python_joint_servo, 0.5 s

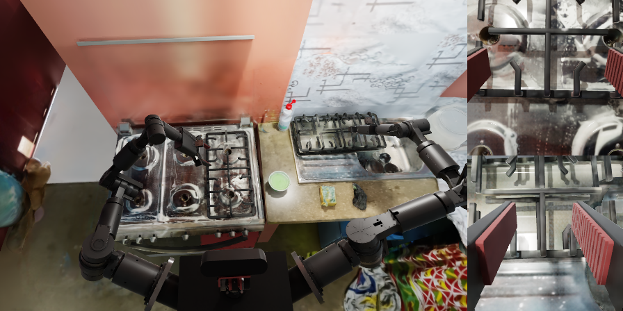R joints -23 -9 10 -86 105 42 10, 633 -657 239, 57 -1 -82, -2 -100 0, 45. L joints 19 71 -66 -83 -73 97 19, 495 91 258, 2 -51 -86, -100 -3 0, 86. Camera -97 3 1366, 47 -2 -88, -5 -100 0
right.servo_j([-0.396, -0.165, 0.183, -1.493, 1.837, 0.726, 0.175])
right.gripper.move(0.045)
left.servo_j([0.325, 1.242, -1.143, -1.440, -1.281, 1.693, 0.335])
left.gripper.move(0.086)

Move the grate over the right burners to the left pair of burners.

right.gripper.move(0.046)
left.servo_j([0.405, 1.321, -1.071, -1.378, -1.196, 1.553, 0.388])
